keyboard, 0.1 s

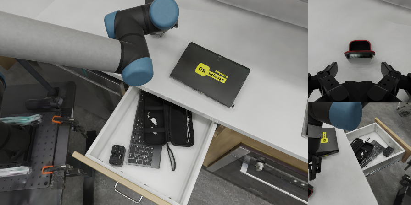R 10 556 617, -5 75 66, 100 1 7, 85. Camera 653, 0 89 45, 100 0 0

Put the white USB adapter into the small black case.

> r1 x40
